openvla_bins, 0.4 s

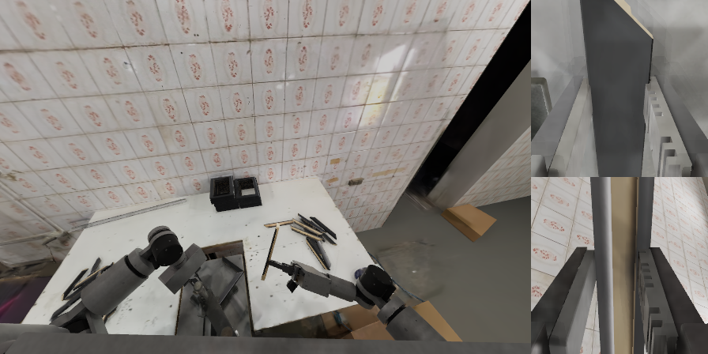R 20 256 537, -94 -35 0, 9 -24 -97, 15. L -269 412 704, 16 81 56, 55 -55 63, 18. Base. Camera 793, -2 -77 -64

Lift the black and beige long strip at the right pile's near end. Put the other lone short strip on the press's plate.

128 128 128 129 128 128 0 133 141 120 129 128 128 0 128 128 128
